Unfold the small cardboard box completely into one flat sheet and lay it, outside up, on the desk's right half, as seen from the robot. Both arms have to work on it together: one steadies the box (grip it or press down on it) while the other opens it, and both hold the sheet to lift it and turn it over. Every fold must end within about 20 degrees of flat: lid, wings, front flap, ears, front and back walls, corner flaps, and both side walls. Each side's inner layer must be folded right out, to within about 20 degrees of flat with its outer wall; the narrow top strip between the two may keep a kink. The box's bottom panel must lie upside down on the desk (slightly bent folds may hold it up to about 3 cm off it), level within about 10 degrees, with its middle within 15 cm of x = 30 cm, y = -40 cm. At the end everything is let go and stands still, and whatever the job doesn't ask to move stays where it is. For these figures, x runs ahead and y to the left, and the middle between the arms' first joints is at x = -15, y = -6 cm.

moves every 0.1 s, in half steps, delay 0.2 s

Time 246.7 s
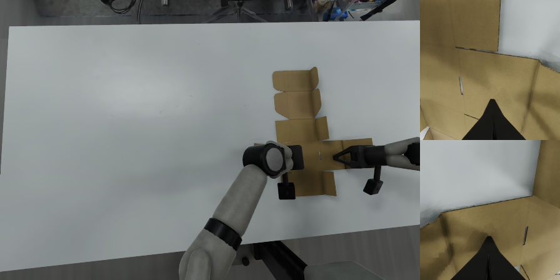C582 R614654257461592499408460497000e683552218 L566651257537593503407537494000e499570197

R482494499 L516510497
R472490498500500496500 L514502501
R464486500500500496500 L514504501
R460482497 L514508499
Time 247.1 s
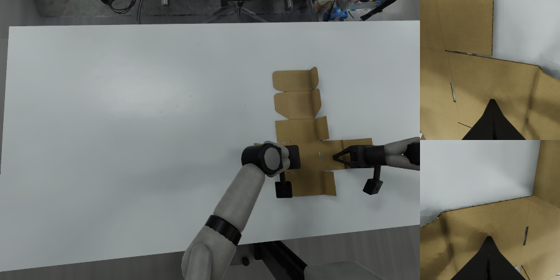C582 R613654257463593499407463498000e683552218 L566654257537593502407537495000e500572197

R470482498500498498500 L512510497
R474482500 L510508497
R468482496500498498500 L508508495
R464484492500498498500 L508508495
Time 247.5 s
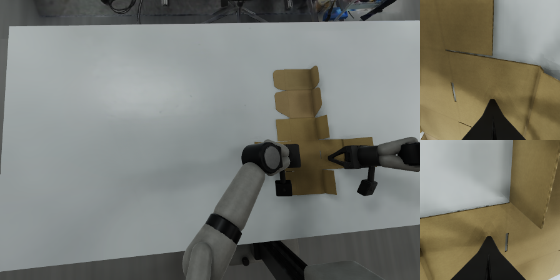C582 R608652257465594498406465498000e681552220 L567654258538593503408538495000e500573198

R464482494502498496500 L508508495
R464484492 L508508495
R470486492 L508508495
R475488486500498498500 L508506495
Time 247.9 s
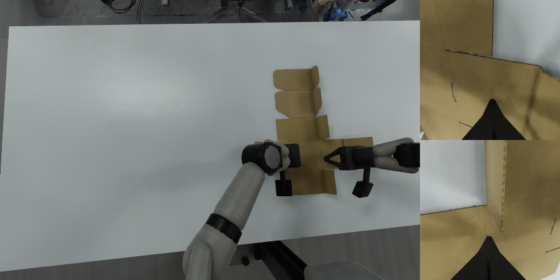C582 R602650256467594499406467497000e679552221 L567654258538592503408538495000e500573198

R475490482498498496500 L506508494
R471488478498498496500 L508508495
R469490478 L508508495
R471490476500498496500 L508508495
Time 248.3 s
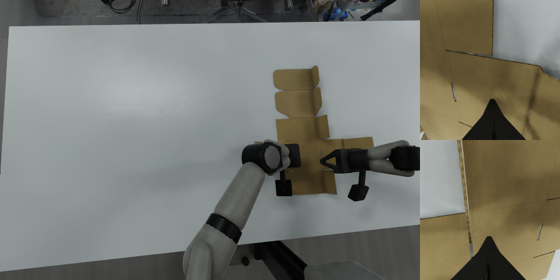C582 R598649253469595498405469497000e678552222 L567654258538592503408538495000e500573198

R479492483 L509506493
R483494479 L509506493
R492498473500500498500 L509508493
R494500466500498496500 L509506493
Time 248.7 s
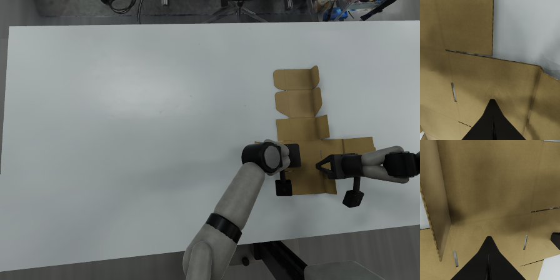C582 R594649250471596498405471496000e677552223 L567654258538592503408538495000e500573198

R494500470500498496500 L509506493
R494498474502498496500 L507508492
R495498480 L509506493
R499500478 L507508492
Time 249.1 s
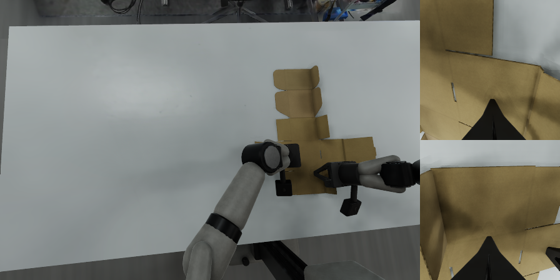C582 R593650243473596498404473495000e677552223 L567654258538592503408538495000e500573198

R505502478 L509508493
R508502468 L509506493
R508502472 L507508492
R505500480 L509506493
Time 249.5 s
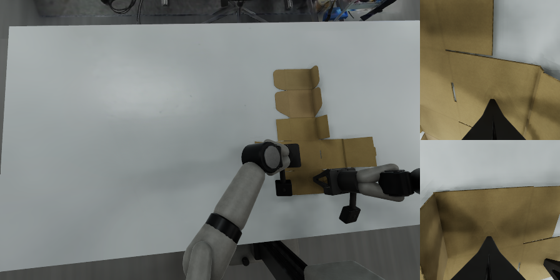C582 R593651238474596498404474494000e678552222 L567654258538592503408538495000e500573198

R515500491 L507508492
R524500500 L509506493
R530500500 L509506493
R530498502 L509508493
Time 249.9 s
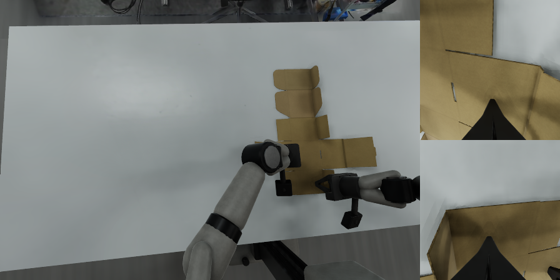C582 R596652236474597498404474495000e679551220 L567654258538592503408538495000e500573198

R530498502 L509506493
R530498502 L509506493
R532498502 L509506493
R524498502 L509506493
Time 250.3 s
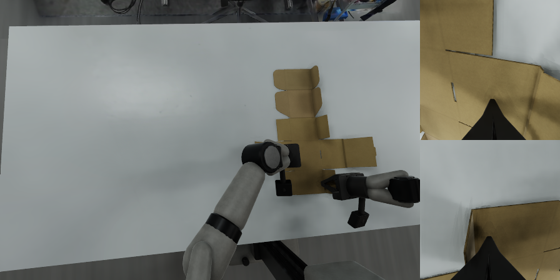C582 R602652236474596498404474495000e682549218 L567654258538592503408538495000e500573198

R524502504 L509506493
R526506504 L509506493
R534510504 L509506493
R526506502 L509506493
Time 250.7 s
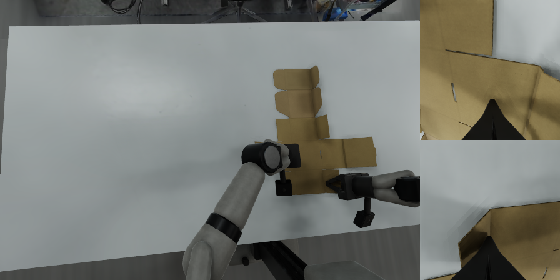C582 R606653236473596498404473494000e683548216 L567654258538592503408538495000e500573198

R516504501 L509506493
R512504501 L509506493
R500500504 L509506493
R488496507 L509506493
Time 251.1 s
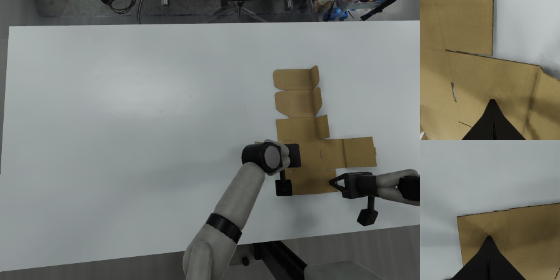C582 R609654236473596498404473494000e684548215 L567654258538592503408538495000e500573198

R477494511 L509506493
R469492510 L509506493
R461490511 L509506493
R465488512 L509506493
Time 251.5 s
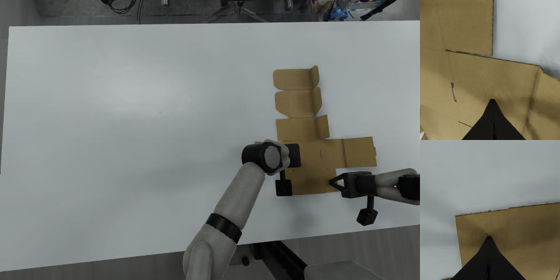C582 R607654237474597498404474494000e683548216 L567654258538592503408538496000e500573198

R469490514 L509506493
R475490512 L509506493
R479492515 L509506493
R480492523 L509506493
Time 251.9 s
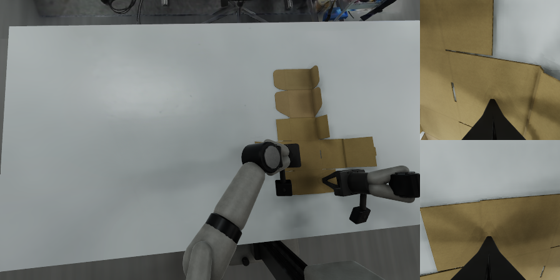C582 R601652239474596498404473494000e681550219 L567654258538592503408538496000e500573198

R478492529 L509506493
R478490529 L509506493
R478492523 L509506493
R478492525 L509506493
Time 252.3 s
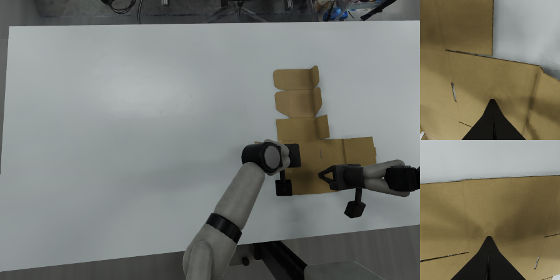C582 R598652244474596499404474495000e678551221 L567654258538592503408538496000e500573198

R478492525 L509506493
R483492519 L509506493
R487492521 L509506493
R488494525 L509506493
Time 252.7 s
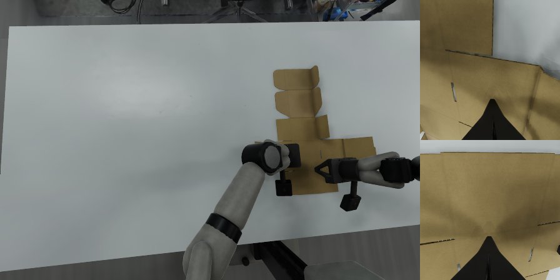C582 R595651248474596499404474495000e676552224 L567654258538592503408538496000e500573198

R488492531 L509506493
R486492529 L509506493
R486494527 L509506493
R488494529 L509506493
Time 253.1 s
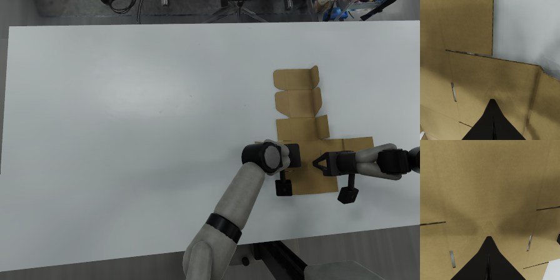C582 R593651254474596499404474495000e673553226 L567654258538592503408538496000e500573198

R488494527 L509506493
R488494523 L509506493
R490494523 L509506493
R490494525 L509506493
